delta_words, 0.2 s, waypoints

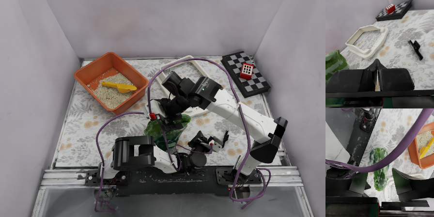R -9 667 333, -63 76 -16, -40 -15 90, 72. L 166 829 355, 42 7 90, 79 47 -40, 0. Camera 940, -1 86 51, 100 1 0

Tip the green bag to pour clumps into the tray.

R left 10 down 7 away 2 tipaway 1 tipleft 2 open 1 L right 0
